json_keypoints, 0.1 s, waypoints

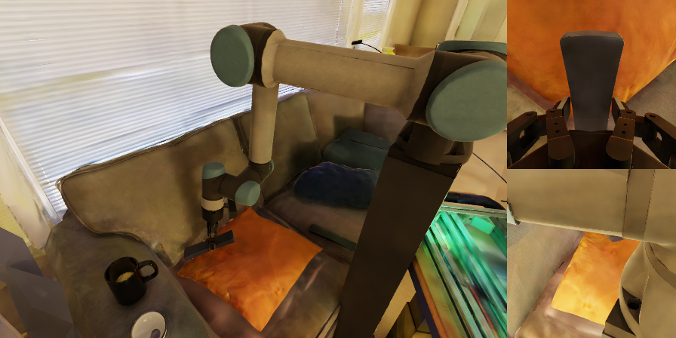R 483 317 174, -4 16 -99, -80 59 13, 49. Camera -75 672 907, 59 -60 -55, -72 -70 0
{"arm": {"points": [487.8, 297.6, 292.7, 510.4, 296.7, 169.9, 455.4, 337.2, 178.8]}}

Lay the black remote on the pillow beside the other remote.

{"arm": {"points": [486.5, 290.4, 298.1, 493.8, 301.2, 177.9, 470.5, 318.2, 181.5]}}
